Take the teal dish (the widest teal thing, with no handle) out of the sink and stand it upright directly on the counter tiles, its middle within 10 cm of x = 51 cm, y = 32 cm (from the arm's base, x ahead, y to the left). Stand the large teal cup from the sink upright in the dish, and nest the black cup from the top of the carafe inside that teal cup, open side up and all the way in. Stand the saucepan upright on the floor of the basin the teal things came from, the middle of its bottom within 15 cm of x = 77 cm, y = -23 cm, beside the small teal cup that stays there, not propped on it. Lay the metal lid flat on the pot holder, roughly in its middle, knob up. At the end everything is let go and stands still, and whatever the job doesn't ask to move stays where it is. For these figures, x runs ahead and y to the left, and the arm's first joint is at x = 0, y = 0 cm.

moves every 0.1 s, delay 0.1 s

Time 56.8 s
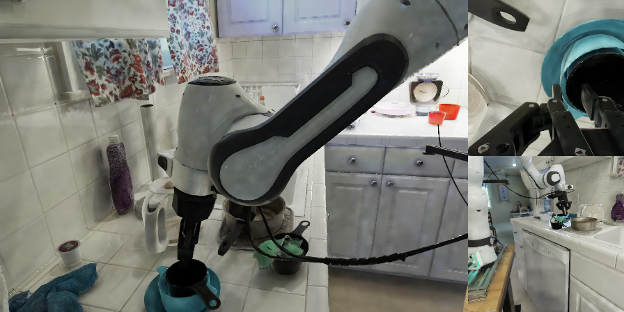C521 R472598369477597509500509400022e592489336

R498502500
R498501499
R499500498
R499500498
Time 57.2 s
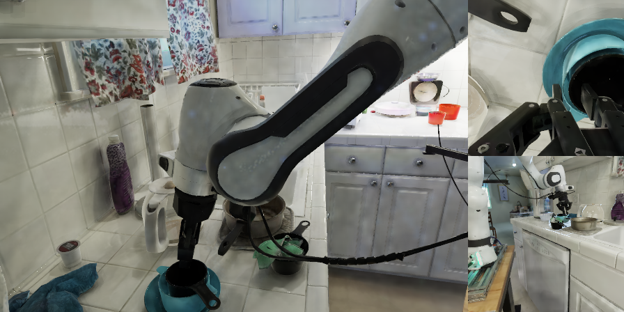C521 R471599369477597508500508400022e591489336

hold
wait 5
R502490500500498500500
R505481501500497500500
R511471506499489500500
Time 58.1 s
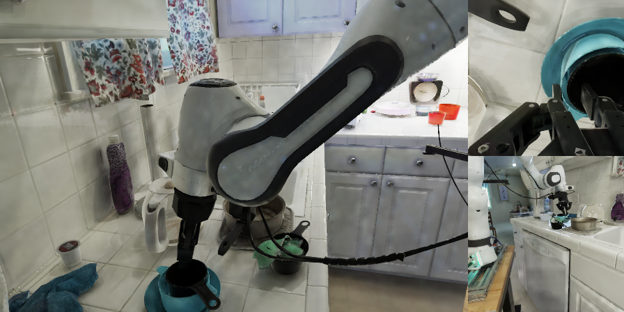C521 R471599369477597507501508400022e592489336

R518463511498482499500
R526463518498475498506
R531466523498470498506
R535474527498467498512
